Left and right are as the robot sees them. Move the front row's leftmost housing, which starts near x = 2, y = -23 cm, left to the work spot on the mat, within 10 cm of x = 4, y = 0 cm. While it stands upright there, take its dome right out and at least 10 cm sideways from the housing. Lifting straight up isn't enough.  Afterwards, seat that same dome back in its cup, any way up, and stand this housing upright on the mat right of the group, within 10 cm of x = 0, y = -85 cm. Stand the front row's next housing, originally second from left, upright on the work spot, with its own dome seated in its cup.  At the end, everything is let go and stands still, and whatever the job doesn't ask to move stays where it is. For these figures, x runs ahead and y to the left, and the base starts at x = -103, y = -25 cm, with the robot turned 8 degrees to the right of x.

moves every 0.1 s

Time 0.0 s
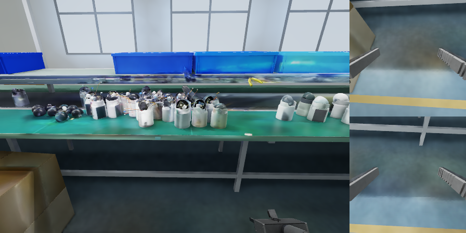C522 R597681383499568573600500502092e601638257 L399693368498567574600504499092e396641240 E500523

R499476497498508502500 L500476500
R500453492495516503500 L497452500
R499442492496518503500 L497443500
R499444492496518503500 L498443500
R499444492495518503500 L498443501
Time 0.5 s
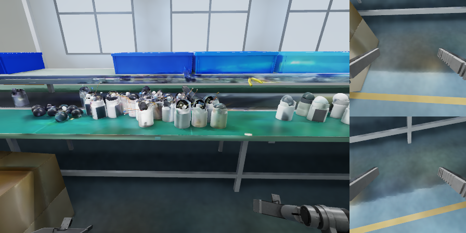C522 R597657379515574565596504473092e589635268 L399668368498567574600504500092e393640245 E500523

R499443492495518503500 L497443501
R498443493495519503500 L497443501
R498443493496519504500 L498443501
R498442493496518504500 L498442501
R499442493495518503500 L498442501
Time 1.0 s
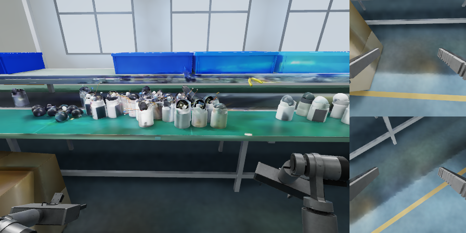C522 R596626374530581550580507441092e577619293 L399638368498567574600504500092e391636263 E500523

R499442493495518503500 L498441501
R499441493496518503500 L498441501
R500466496498510501500 L499465502
R501491500 L499490502
hold
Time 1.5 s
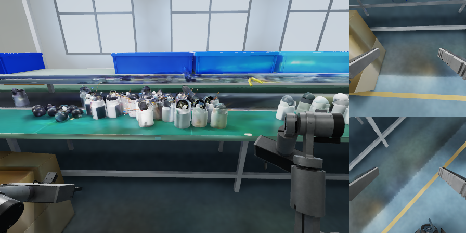C522 R595608372535585540568507427092e573601307 L399619368498566575600504499092e391629280 E500523

hold
L498500499
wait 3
R500486499499503501500
R500473498499505501500
R500467499500505501500
R500469499501504500500
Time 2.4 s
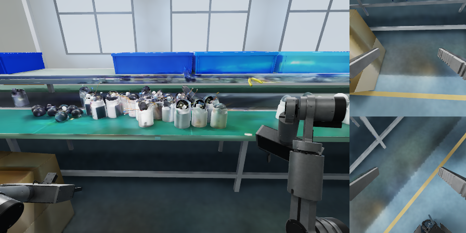C522 R596598371537585537563506422092e570592309 L399619368498567574600504499092e391628279 E500523

R498481500499502501500e476475495
R499479499498503501500e485475496
R498473497502503500500
R500479500498503501500 L500503500
R500480500499503500500 L500505500
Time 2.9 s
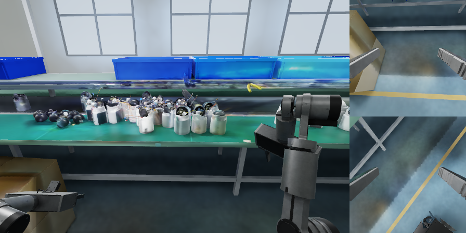C522 R601596370538586534559506419092e570588307 L405625369498567574600503499092e396630271 E500523

R500483500498502501500 L500506499
R500478500497503501500 L500508499
R500473498501504500500 L500509499
R499479499498504501500 L500508499
R500479499499503501500 L500508499
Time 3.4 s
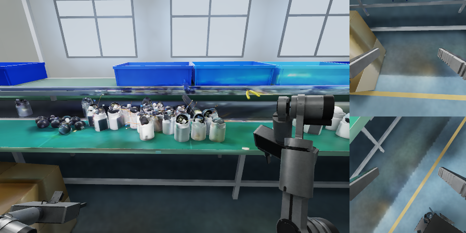C522 R599602372539586532556506417092e568592310 L402641368497567574600504501092e396638261 E500523

R500483500498502501500 L500509499
R500479500497503501500 L500510499
R500473498501503500500 L500510499
R500479500498503501500 L500509499
R500479499499503501500 L500509499
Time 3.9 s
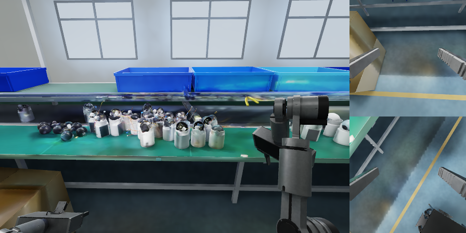C522 R595600370539587528551505414092e564587308 L399649367497567574600504500092e392636251 E500523

R500483500498503501500 L500510499
R499478500497504501500 L500510499
R500472498501503500500 L500510499
R500479500498503501500 L500509499
R500480499499503501500 L500509498
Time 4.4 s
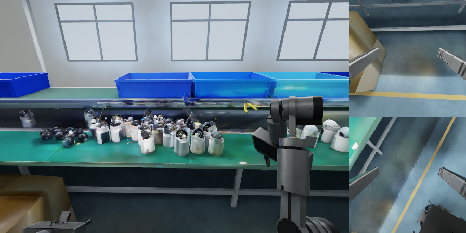C522 R596604372540588525546504411092e566590310 L400663369497567574600504500092e395639247 E500523

R500483500498503501500 L500510499
R500478500498504501500 L500510499
R500472497501503500500 L500510498
R500479500498503501500 L500510499
R500480499499503501500 L500510499
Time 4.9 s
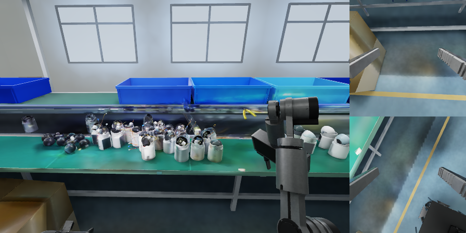C522 R592609370540589522541504409092e562592310 L396679369497567574600504500092e392642242 E500523

R499483500498502501500 L500509499
R499479500497503501500 L501510499
R500472498501503500500 L501510499
R500479500498504501500 L500509498
R500479499499503501500 L500509498
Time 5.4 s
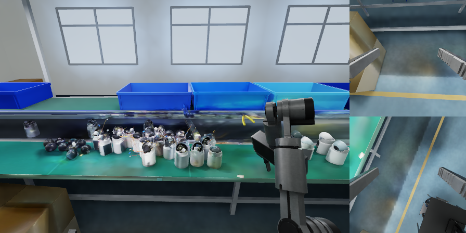C522 R597610366540590518535503406092e567591306 L401689367498567574600504499092e397641238 E500523

R500483500498503501500 L501510499
R500478501497504501500 L501510499
R500472498501503500500 L501509499
R500479500498503501500 L501509499
R500491501497502501500 L501510499
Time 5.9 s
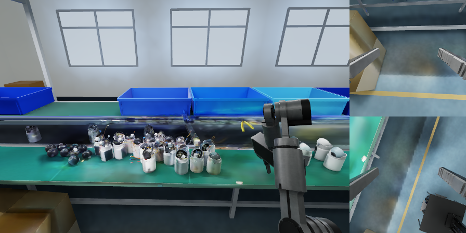C522 R597612368540590515532502405092e568591309 L401702367497567574600504501092e402641238 E500523

R500496501 L501510499
L501511499
L501510499
L500508499
L500505499
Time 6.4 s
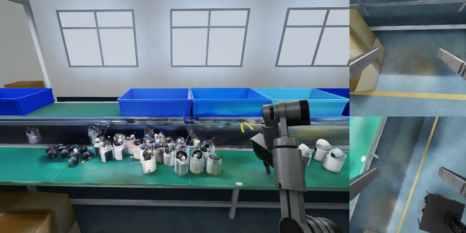C522 R595614369540591514531501405092e566592310 L399706368497567574600504500092e400642240 E500523

L500503500
hold
hold
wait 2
B505501505
B509503510
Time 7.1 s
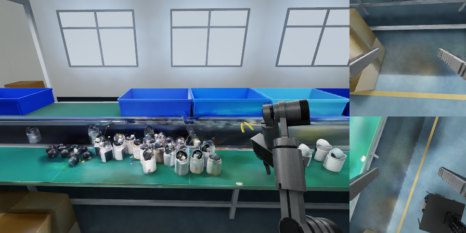C522 R594614369540591514531501405092e566592311 L399707368497567574600504500092e400642240 E500523

B514504513
B517505515
B518506515
B518506515
B518506515
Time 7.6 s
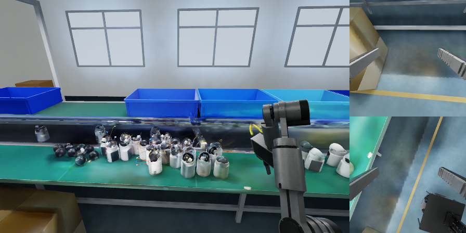C523 R593615367540591514531501405092e564593308 L397708367498567574600504500092e398643239 E500523

B518506515
B518506515
B518506515
B518506516
B518506516
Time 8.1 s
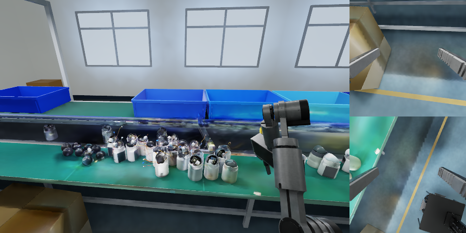C522 R598613369540591514531501405092e570591310 L402706367497567574600504500092e404641239 E500523

B518506516
B518506515
B518506515
B518506515
B518506515
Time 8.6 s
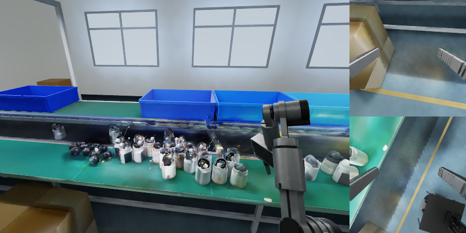C523 R593617368540591514531501405092e564595309 L397710367498567574600504500092e398645239 E500523

B517506515
B517506515
B517506516
B518506516
B518506515
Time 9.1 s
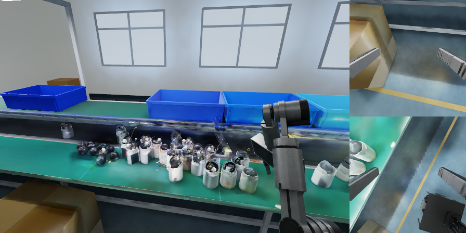C522 R594617368540591515532501405092e566595308 L398710364496567574600504501092e401645236 E500523

B518506515
B518506515
B518505515
B518505515
B518505515
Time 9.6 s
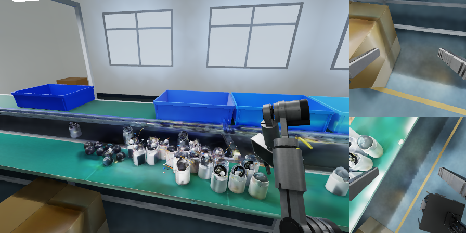C523 R596617367540591515533501405092e569595307 L401710362496567574600504502092e404645234 E500523

B518506515
B518506516
B518506516
B518506516
B518506515
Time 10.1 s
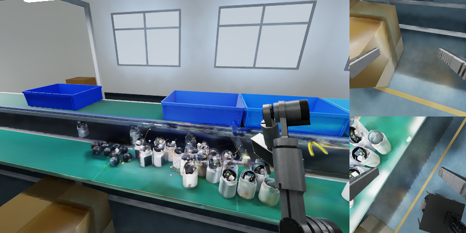C522 R595614370540591515532501405092e567592310 L399707367497567574600504501092e402642239 E500523

B518506515
B518506515
B518506515
B518506515
B518506515
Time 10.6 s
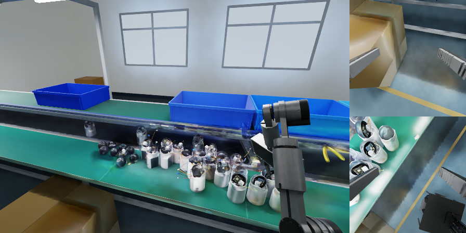C522 R594615370540591514531501405092e565593311 L398708369497567574600504500092e399643241 E500523

B518505515
B518505515
B518505516
B518506516
B518506516
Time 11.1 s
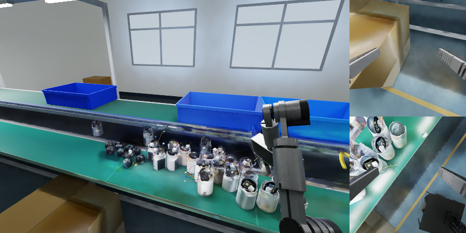C522 R594613369540591514531501405092e566591310 L399706368497567574600504500092e400641240 E500523

B518506515
B518506515
B518506515
B518506515
B518505515
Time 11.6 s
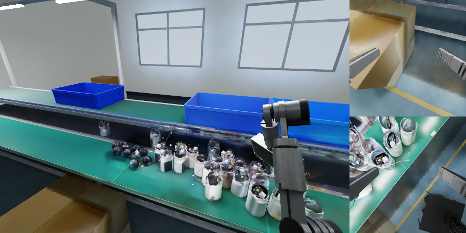C522 R594615368540591514531501405092e566593309 L398708367497567574600504500092e400643239 E500523

B518505515
B518505515
B518506515
B518506515
B518506515
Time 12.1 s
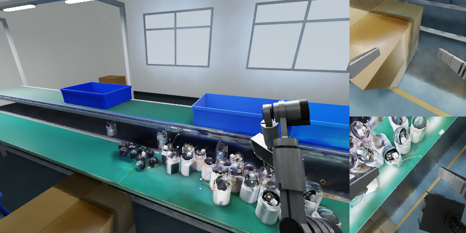C522 R596614367540591513529501404092e566592308 L400707369499567574600504498092e399642241 E500523

B518505516
B518505516
B518505516
B518506515
B518506515
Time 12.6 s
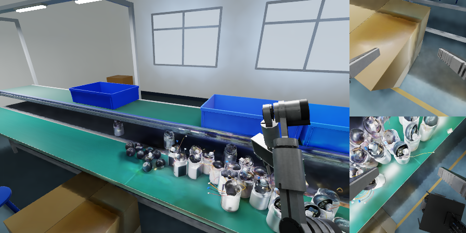C522 R595614369540591514531501405092e567592310 L400706367497567574600504500092e401642239 E500523

B518506515
B518505515
B518505515
B518505515
B518506515
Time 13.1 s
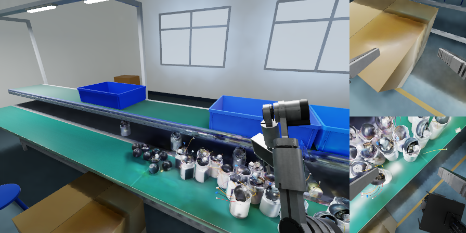C522 R598614364540591514530501405092e569592306 L403706365498567574600504499092e403642237 E500523

B518506516
B518506516
B518505516
B518505515
B518505515
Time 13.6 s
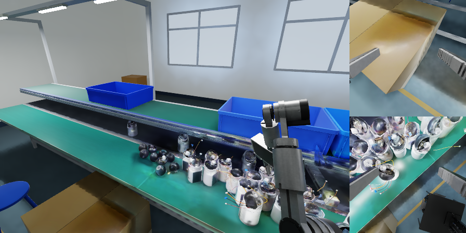C522 R595614369540591514530501405092e566592310 L399707369498567574600504500092e400642241 E500523

B518505515
B518506515
B518506515
B519506515
B519505515
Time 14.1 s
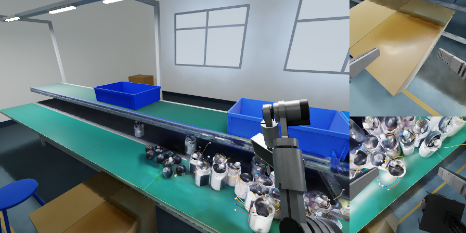C522 R592616370540591514531501405092e564594311 L396708369497567574600504500092e398644240 E500523

B514504511
B509502506
hold
hold
hold
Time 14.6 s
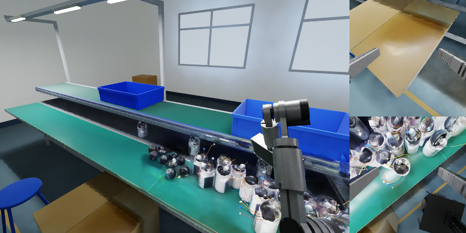C522 R597614368540591514530501405092e568591309 L401706368498567574600504499092e401642240 E497524

hold
E323593
E323593
E365551
E436511
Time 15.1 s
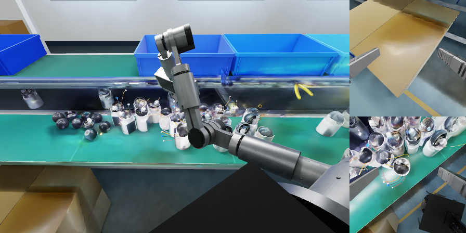C541 R507606396526591533577501436092e515584331 L342698291458567561585504553092e412634183 E467541

E485501
hold
hold
R499505501
R497511502
R496513502
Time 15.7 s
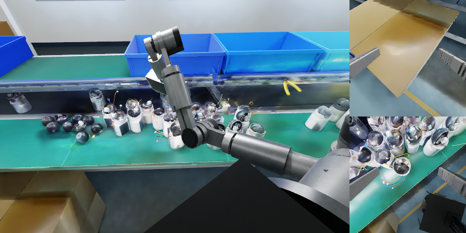C541 R499609398525591534580501440092e510585332 L340698283455567559582504558092e415634179 E465541

R496513502
R497514502
R498511501
R497510501
R496512502500499500500
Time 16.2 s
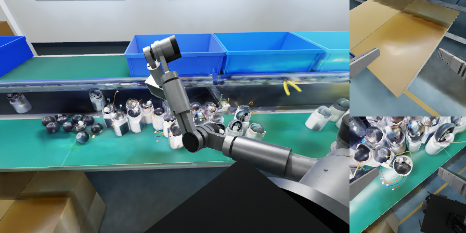C541 R497615399525591534580501440092e511587330 L340698283455567559582504558092e415634179 E465541

R497513502
R497513502
R496513502
R497511501
R497511501
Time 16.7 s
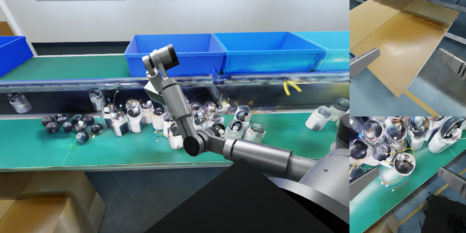C541 R495622400525591534580501440092e512590329 L340698283455567559582504558092e415634179 E465541

R497512502
R497513502
R497513502500499500500
R497513502
R497510501
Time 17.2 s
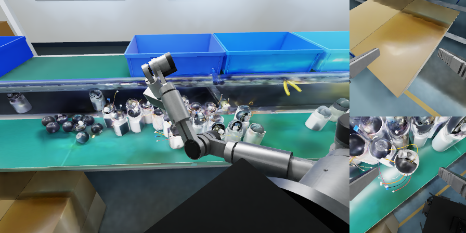C541 R494628401524591535581501441092e512592328 L340698283455567559582504558092e415634179 E465541

R499510502
R500512503
R500513504
R500512503
R500510503
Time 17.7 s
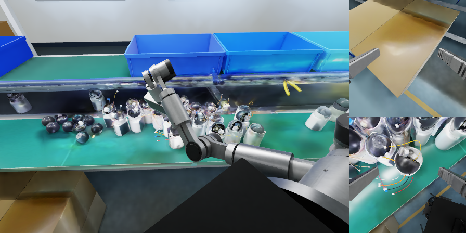C541 R493635402524591535581501441092e513594327 L340698283455567559582504558092e415634179 E465541

R500509503
R500507502
R501507502
R502506502
R502506502
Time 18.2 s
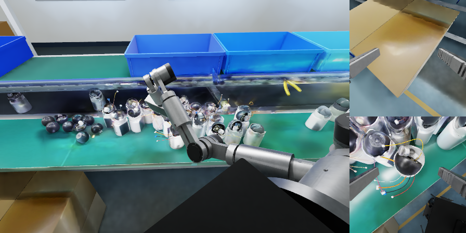C541 R494639403524591535581501441092e514596327 L340698283455567559582504558092e415634179 E465541

R502505502
R502504502
R501504502
R501504501
R501504501
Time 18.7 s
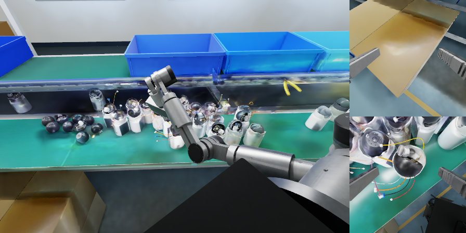C541 R494641404524591535581501441092e515597327 L340698283455567559582504558092e415634179 E465541

R501504501
R501503502
R501503502
R501503501
R501503501
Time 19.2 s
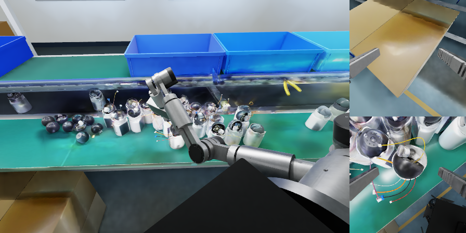C541 R495643405524591535581501441092e516597328 L340698283455567559582504558092e415634179 E465541

R501503502
R501503502
R501503501
R501502501
hold
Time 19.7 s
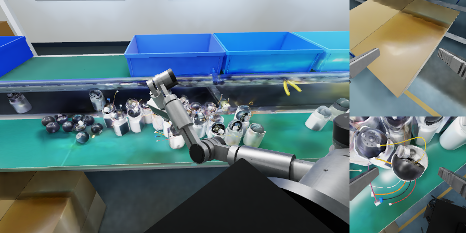C541 R495644406524591535581501441092e516598328 L340698283455567559582504558092e415634179 E465541

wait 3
R501505501
R503511502
R505513503
R504511503
R503510503
